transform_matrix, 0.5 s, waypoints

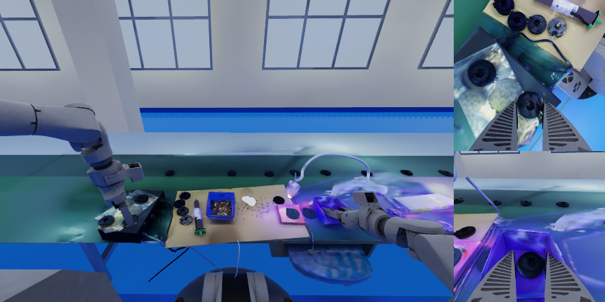R 321 -411 30, 83 8 -56, 10 -100 0, 60. L 232 384 77, 4 -5 -100, -79 -61 0, 50. Base. Camera -243 25 602, 89 0 -46, 0 -100 0
right matrix: 0.553 0.099 0.827 0.321 0.057 -0.995 0.081 -0.411 0.831 0.002 -0.556 0.030; gripper: 0.060
left matrix: 0.607 -0.794 0.041 0.232 -0.792 -0.608 -0.052 0.384 0.066 -0.001 -0.998 0.077; gripper: 0.050
base: 0.000 0.000 0.000

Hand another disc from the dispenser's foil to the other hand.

right matrix: 0.536 0.110 0.837 0.253 0.072 -0.994 0.085 -0.419 0.841 0.014 -0.541 0.109
left matrix: 0.620 -0.782 0.054 0.237 -0.778 -0.623 -0.081 0.358 0.097 0.009 -0.995 0.124; gripper: 0.030
